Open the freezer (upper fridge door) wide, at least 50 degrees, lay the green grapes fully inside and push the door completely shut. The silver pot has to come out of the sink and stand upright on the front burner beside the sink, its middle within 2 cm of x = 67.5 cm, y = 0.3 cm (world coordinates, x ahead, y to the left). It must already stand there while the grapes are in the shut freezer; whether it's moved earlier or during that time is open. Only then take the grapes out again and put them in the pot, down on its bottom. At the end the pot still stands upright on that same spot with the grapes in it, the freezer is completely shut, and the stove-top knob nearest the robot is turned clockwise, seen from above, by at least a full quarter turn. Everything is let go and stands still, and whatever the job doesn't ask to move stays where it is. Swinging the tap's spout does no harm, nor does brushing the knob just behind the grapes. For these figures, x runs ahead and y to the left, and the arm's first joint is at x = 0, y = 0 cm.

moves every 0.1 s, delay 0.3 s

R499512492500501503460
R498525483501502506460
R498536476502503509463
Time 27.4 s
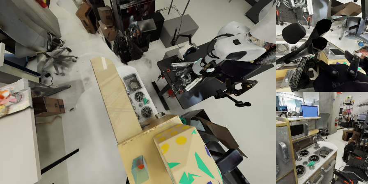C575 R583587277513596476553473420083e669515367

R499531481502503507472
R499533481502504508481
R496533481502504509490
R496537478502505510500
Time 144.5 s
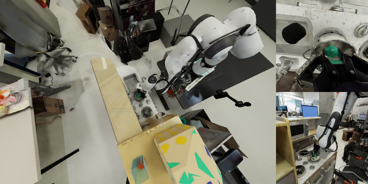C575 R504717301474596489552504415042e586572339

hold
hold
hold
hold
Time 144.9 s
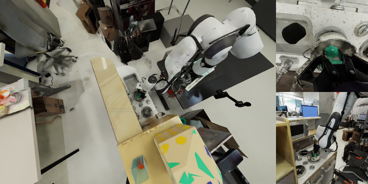C575 R503717300473595488552504415042e586572339

hold
hold
R501499500500500500514
R501499500500500500511
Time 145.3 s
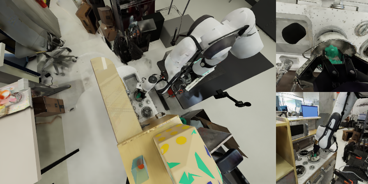C575 R503717300472595487551504414042e586573339

R501499500500500500511
R501500500500500500506
hold
hold
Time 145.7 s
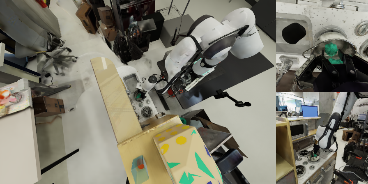C575 R503717300472595487551504414050e586573339

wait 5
R504475502
R508451504
R520433499501499499472
R533422494501499499472
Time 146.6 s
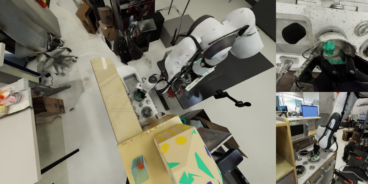C575 R503717300472595487551504414053e586571339

R550425486502498498475
R547447489502498496485
R553453487503498496493
R555455486503498497500
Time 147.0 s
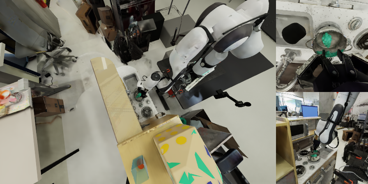C575 R505702298469594486551504414037e591561339

R559451482504498497500
R563446478504497497500
R564442477503497498500
R564440478503497498500
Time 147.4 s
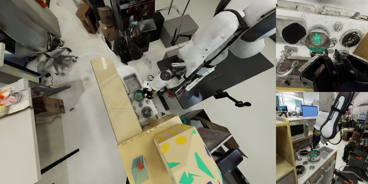C575 R518688291470594486553504415025e602546337

R564440480503497498500
R563441481504497498500
R562441481504497499500
R560442480504497499500
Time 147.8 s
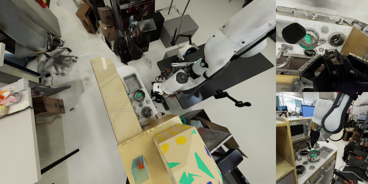C575 R535674280472595486556504417025e616533335

R559443480504497499500
R557445477504497499500
R556447474503496499500
R555450470503496499500
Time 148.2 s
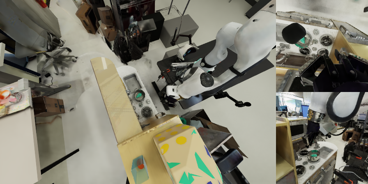C575 R552658271474595486558504418025e632523339

R555452467504497498500
R548459469503497497500
R539464470503498497500
R532469471503498497500
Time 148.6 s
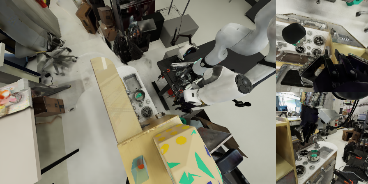C575 R569644260475596487560505420025e644518345

R521477478503499497500
R520479475503499497500
R522479472502499497500
R526477467502499496500
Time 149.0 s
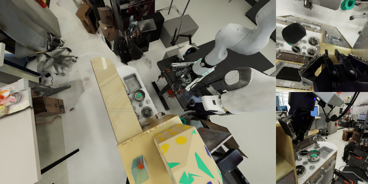C575 R583634251478597487562504422025e651516348

R522480471502499496500
R523481470503499496500
R523482467503499496500
R525481463503498495500
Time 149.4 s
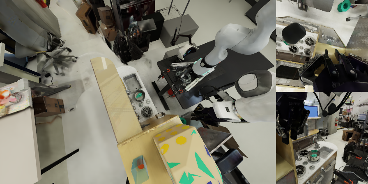C575 R590629244480597488563503422025e652516348

R521485467503498496500
R521485466503498496500
R522485465503499495500
R525483461503499495500
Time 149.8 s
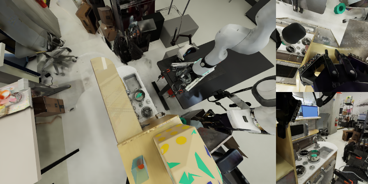C575 R597624236482598488564502423025e652517346

R521485466502499495500
R521487463502499495500
R522489461503499496500
R524490457503499496500
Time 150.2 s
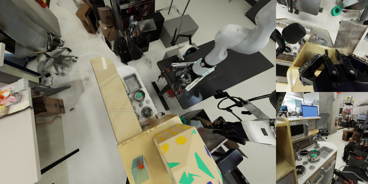C575 R604619227485598489565501424025e652518342

R520492462503499496500
R518495460503499497500
R517497458503500497500
R518498453503500498500
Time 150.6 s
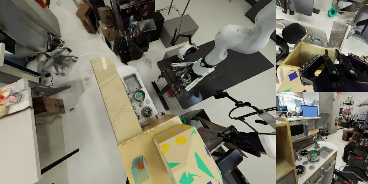C575 R612616218488599489566500425025e650519337

R514499460503500498500
R513501459503499499500
R513503457504499499500
R515503453504499499500
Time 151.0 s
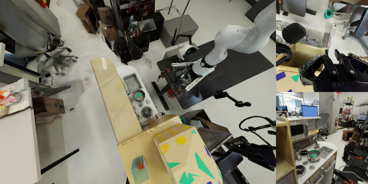C575 R619615207491599490565498424025e648523329

R511503461503500500500
R506516469
R500528478
R496539487
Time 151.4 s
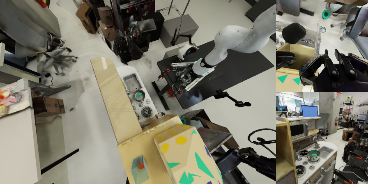C575 R624616198492599491566499425025e647527321

R494544490
R488533506500501500500
R482521522500502500500
R477509535500503501500e502482523
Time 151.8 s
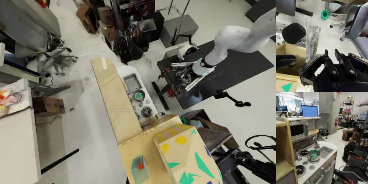C575 R627625192492599493565500424025e645532314

R475498545500503501500e505476532
R478492551500503501500
R482489554500503500500
R487491545
